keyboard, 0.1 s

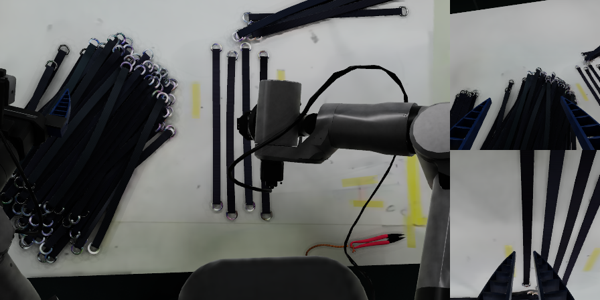R 88 1115 259, 2 98 18, -100 3 0, 25. L -324 922 275, 19 59 79, 98 -2 -21, 102. Camera 1172, 0 98 18, 100 0 0

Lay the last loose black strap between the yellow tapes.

R> d27 r8 s4 e1 z12
